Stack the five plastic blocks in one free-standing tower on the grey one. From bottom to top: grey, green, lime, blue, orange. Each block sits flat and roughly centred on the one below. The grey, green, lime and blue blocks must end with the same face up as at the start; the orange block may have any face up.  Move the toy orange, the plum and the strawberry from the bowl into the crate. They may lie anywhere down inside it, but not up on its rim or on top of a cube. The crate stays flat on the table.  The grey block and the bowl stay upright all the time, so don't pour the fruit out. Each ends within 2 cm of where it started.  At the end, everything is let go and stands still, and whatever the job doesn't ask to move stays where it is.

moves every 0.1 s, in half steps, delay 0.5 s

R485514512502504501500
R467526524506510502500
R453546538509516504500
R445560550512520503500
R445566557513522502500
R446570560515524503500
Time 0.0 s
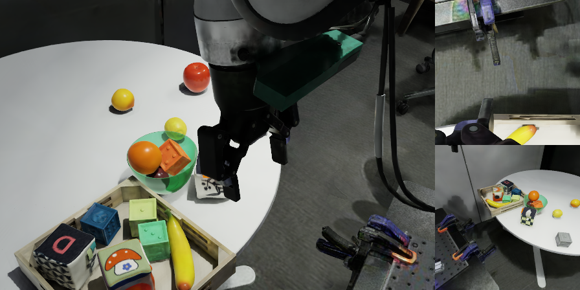C542 R511617358515597481431496428088e611519336

R445570562515524503500
R445568562518524502500
R459550547513518502500
R456548545513518502500
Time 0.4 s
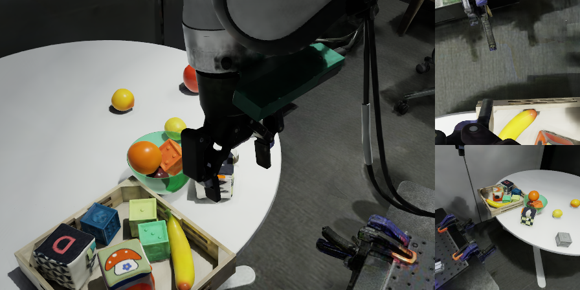C542 R504624363510598483426496433088e605518338

R451550549513520502500
R445556557515524503500
R456546545512518501500
R455550547511518502500
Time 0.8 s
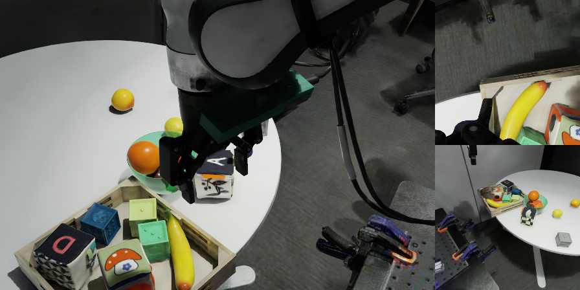C542 R497634371507599488419499442088e596517342

R448552549512520503500
R443558556516522506500
R454546544512518503500
R454550544511518502500
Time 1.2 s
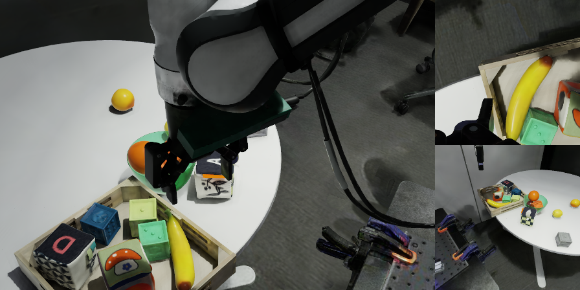C542 R491641377504600493414500449088e588518347

R449554548512520503500
R442560555514522504500
R454548544511518502500
R456556545511518502500
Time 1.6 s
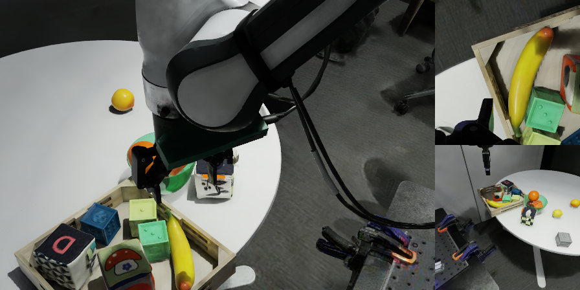C542 R485649384501600499409501458088e580520352

R456558548511518502500
R455560549511520505500
R460556543509518504500
R467552531508512503500
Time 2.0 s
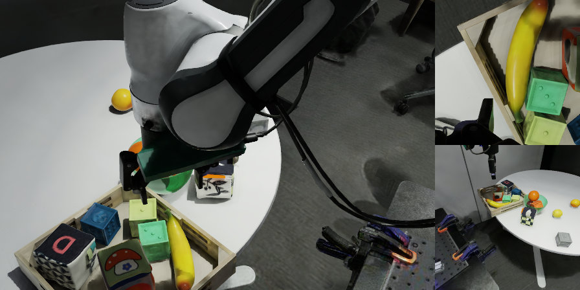C542 R479656389500600504406501466088e572523357

R476546522506508502500
R481538518506506502500
R486532514504504501500
R488526514
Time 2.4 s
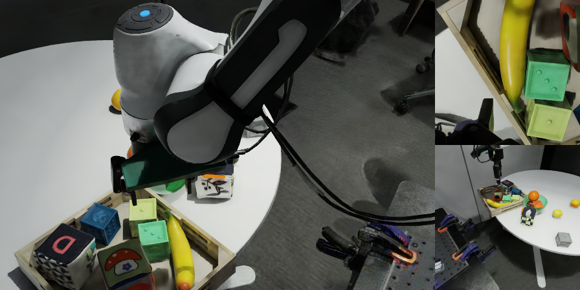C542 R474664395499600508403501474088e564527362

R488522514
R490520515506502502500
R491520513506504502500
R492520512504504501500
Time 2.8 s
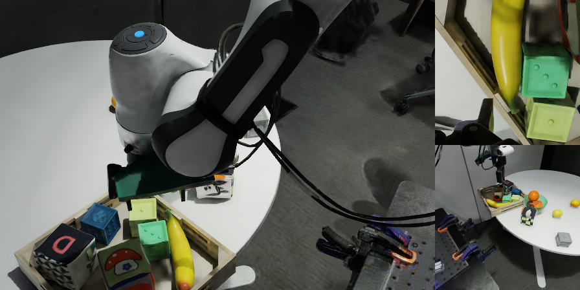C542 R472671397498600509403501477088e559530365

R492514509
R492508509
R492504509
R494502508
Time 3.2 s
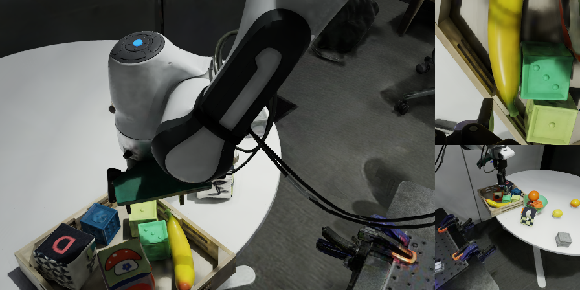C542 R471674398498599510402501478088e557532366

R496500507
R497500505
R498500503
hold
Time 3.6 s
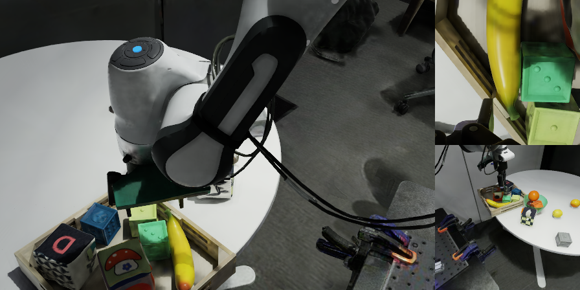C542 R471676398499600510402501479088e556533367

hold
hold
hold
R492516502500500500489
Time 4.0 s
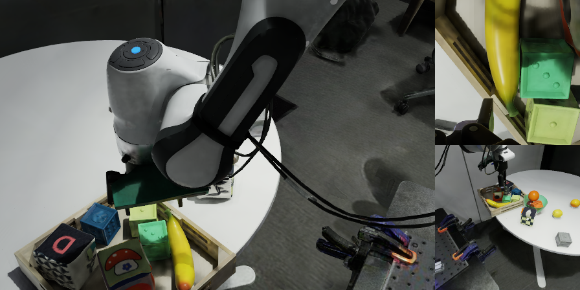C542 R470676399498599511402501479088e555533367

R485534504500500500489
R481562507500498500491
R479584506
R485570504
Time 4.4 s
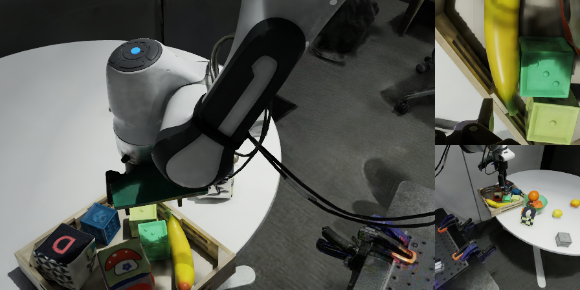C542 R470676399498599512402501479088e555534367

R488568504
R491564506
R493554507
R496550507
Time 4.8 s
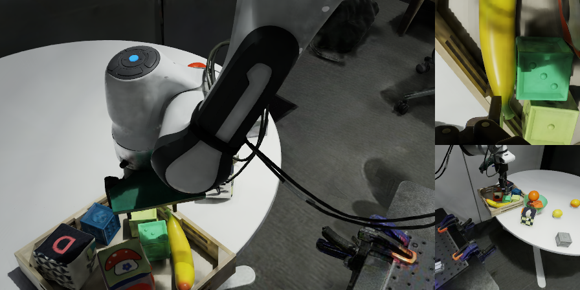C542 R469681400498599512402501479077e551537368

R499540504
R503532502
R502520501
R500508500
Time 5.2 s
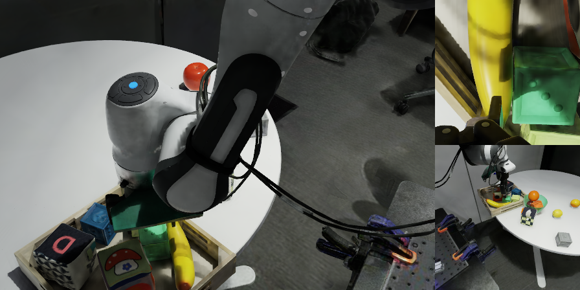C542 R468692400498599512402501478077e545542371

hold
hold
hold
hold
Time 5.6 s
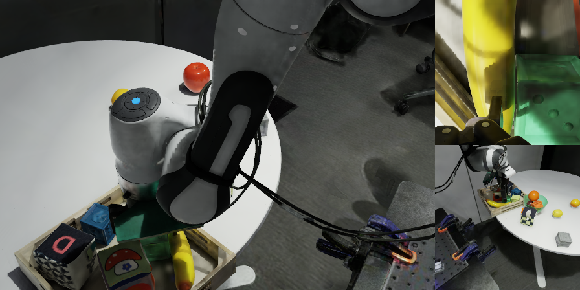C542 R468698401498599512402501478077e542546372

R502498501500502500460
R502498501500502500460
R503498499500500500460
R503498499500500500460
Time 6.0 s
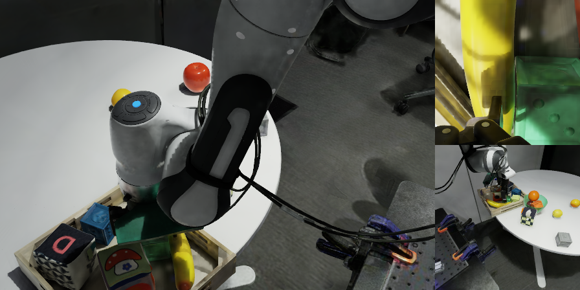C542 R468698401498599512402501478077e542547372

R501498498500500500460
R503498499500500500460
R503498499500500500460
R503498499500500500460
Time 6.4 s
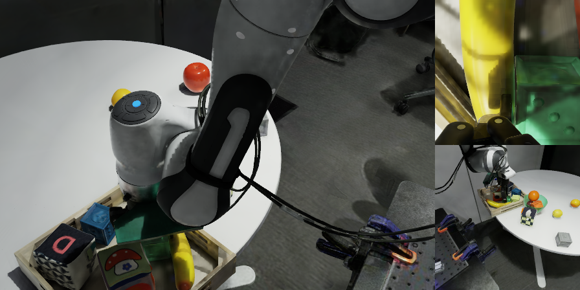C542 R468698401498599512402501479054e542547372

R503500499500500500460
hold
hold
hold
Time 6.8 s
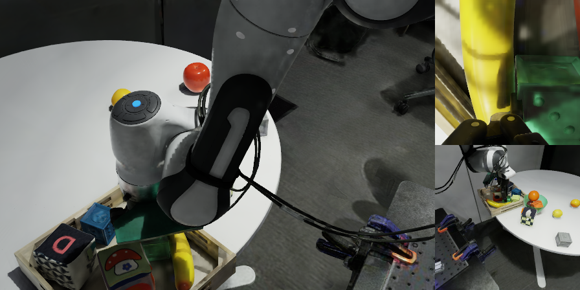C542 R468698401498599512402501479050e542547372

hold
R509480497
R517460492
R519424493500496500490
R522392493500492500490
R531370504499476497490
R540360515498460496490
R558374543498450496490
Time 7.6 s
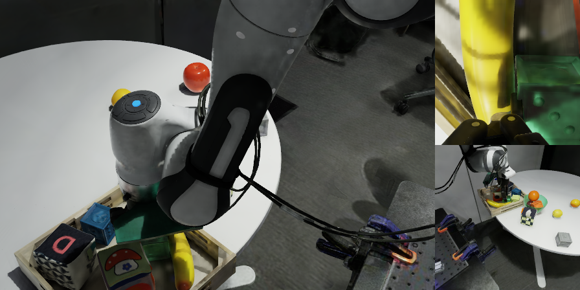C542 R467697401498599512402500479050e543545371

R572390565495444497490
R578424574495450497490
R577448575495456497490
R570466568495462497490
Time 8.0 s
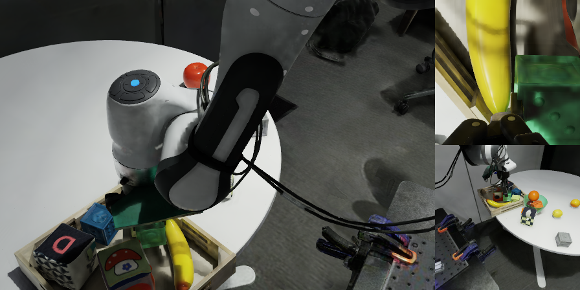C542 R467683403496599514404500471050e550539370

R551478539495472497490
R547482538494472498490
R546484543494470498490
R552482556494468498490
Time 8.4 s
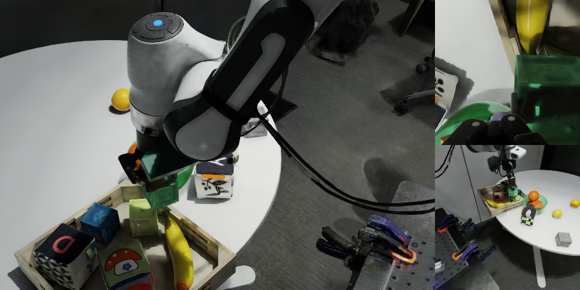C542 R474670416493599513414501449050e560532371

R544484546496476499490
R543482550496474499490
R542482552494472501490
R544480560494468501490
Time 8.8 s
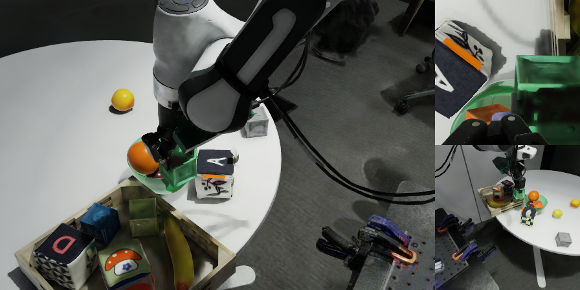C542 R481669426493599512422502437050e565530374

R536482550494474501490
R537484553494474501490
R537486553494470501490
R540488563494468501490
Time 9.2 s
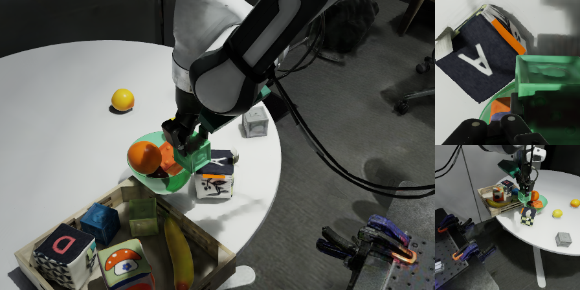C542 R487668436492599511431502428050e568530377

R530490549494474501490
R531494554494474501490
R529496558493470500490
R532496567492468502490
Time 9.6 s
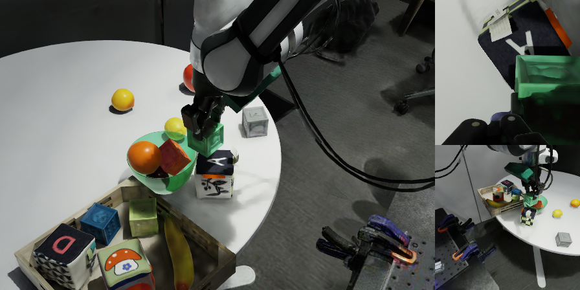C542 R494667446491599510440503420050e571530380

R524496554492474502490
R523496559493474503490
R524498562493470503490
R526496570492468504490
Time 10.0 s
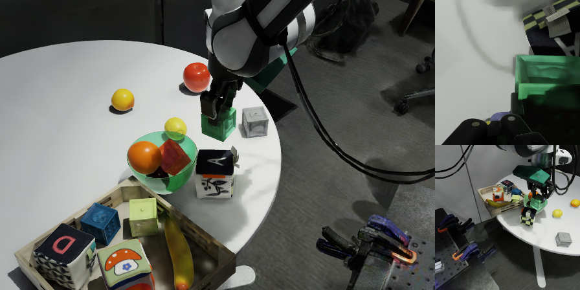C542 R501665456491599509451504413050e574531383

R520496557492474504490
R521498562492474504490
R519500565492474504490
R521500574492472504490
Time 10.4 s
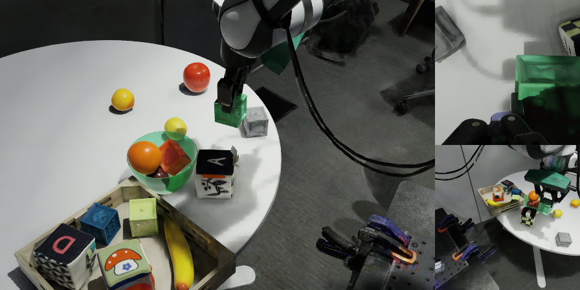C542 R507665466491599508462504407050e576533387

R516500563493476507490
R517510564493472507490
R519518565493468507490
R522524572493464507490
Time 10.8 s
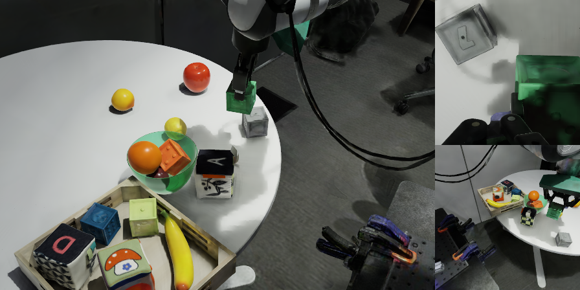C542 R513664476491599506474504404050e578535392

R519542568493458507490
R514552558494456506490
R507556543494458506490
R498554525494468506490
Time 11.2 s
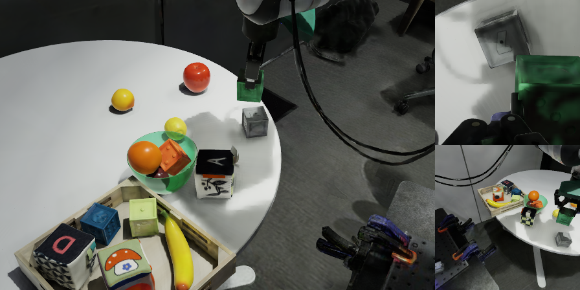C542 R518665487491599505486504401050e580539398

R492544512495478504490
R489534505495484504490
R491526503498488503490
R492520502498490503490
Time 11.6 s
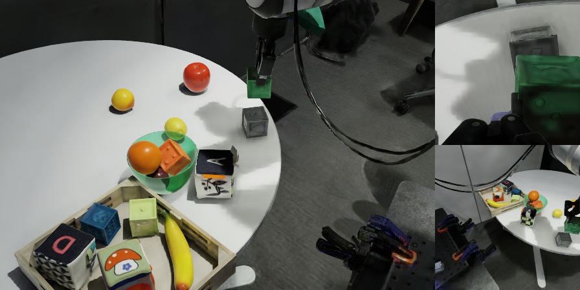C542 R523672495490599502504502400050e581546405

R493516503499492504490
R493516503499492504490
R492516504499492504490
R494516506501492506490
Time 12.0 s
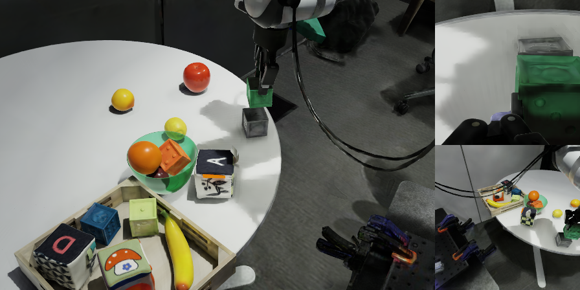C542 R523679496490599499511500401050e581551409

R493512507501492506490
R493506507501494506490
R493502507501494506490
R493498507501494506490
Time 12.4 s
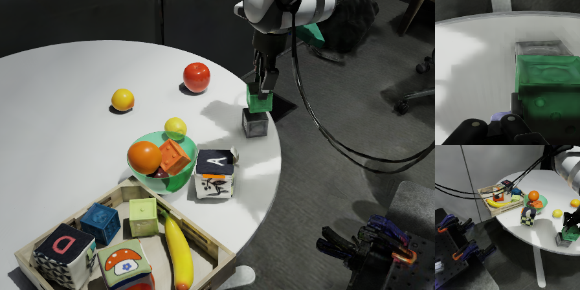C542 R523682496490600498513499401050e581552411

R494498506501494506490
R494498506499494504490
R495498504
R495500504
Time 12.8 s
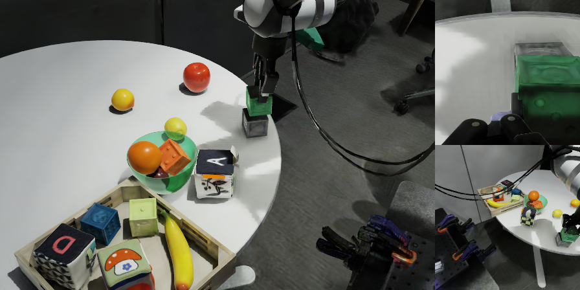C542 R523683496490599498514500401050e581553411

hold
hold
hold
hold
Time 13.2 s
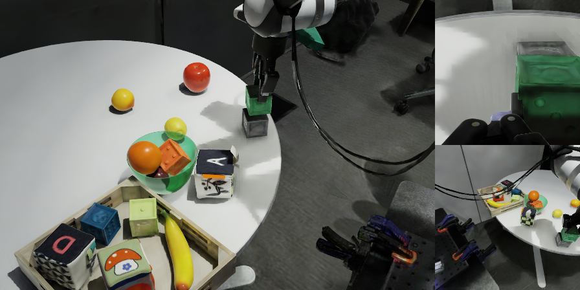C542 R523683496489599499516500401050e581554412

R501498496
R502498497
R502498497
R502498497
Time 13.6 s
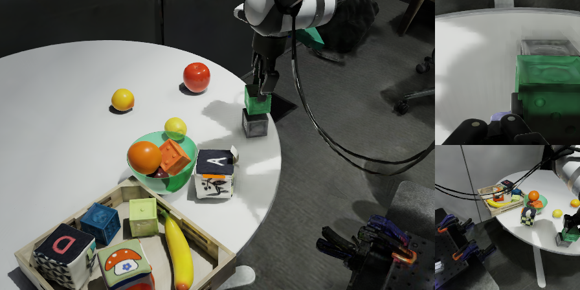C542 R522683497488599498517500401050e582554412

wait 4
R496504495
R491510492
R491516489
R492522487
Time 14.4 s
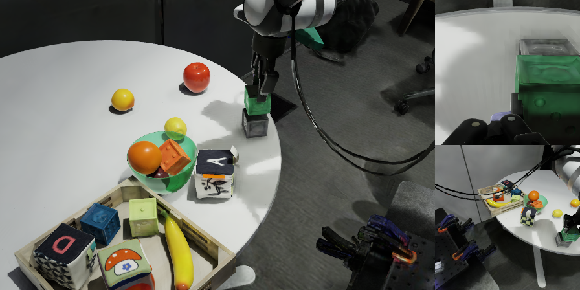C542 R522683496488599498517500401050e582554412

R493520488
R496516492
R496510495
R495506497
R495506497
R497506498
R498506499504502501534
